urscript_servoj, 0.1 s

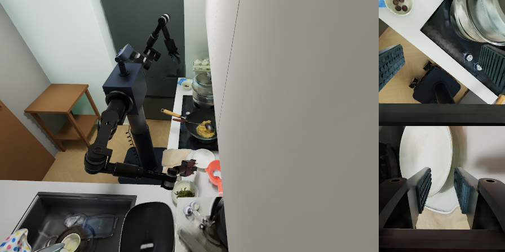R joints -27 5 -91 135 44 -7, 491 -372 42, 36 57 -74, -14 -75 -64, 28. L joints -54 -4 -110 77 -124 118, 300 491 387, 29 -2 -96, 63 -75 21, 84. Camera 475 -1064 1159, -3 70 -72, 100 4 0
servoj([-0.4792, 0.0917, -1.5938, 2.3501, 0.7614, -0.1186]) # right
rq_move(170) # right
servoj([-0.9370, -0.0659, -1.9227, 1.3372, -2.1688, 2.0517]) # left
rq_move(0) # left

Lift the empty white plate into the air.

servoj([-0.5402, 0.0586, -1.6120, 2.4563, 0.7105, -0.0018]) # right
rq_move(163) # right
